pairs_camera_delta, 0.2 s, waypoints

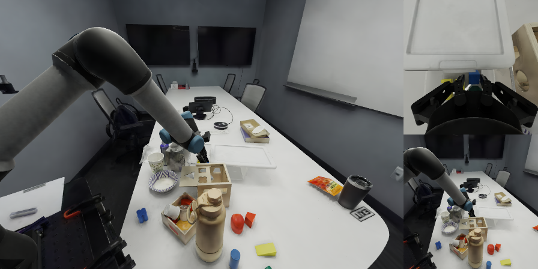R 24 157 842, 39 87 29, -13 36 -92, 42. Camera 592, 0 -89 -45

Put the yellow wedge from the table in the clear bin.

position x=-2 y=-7 z=-3 rotation rx=+0.1 ry=+0.0 rz=+0.0 grip=-1
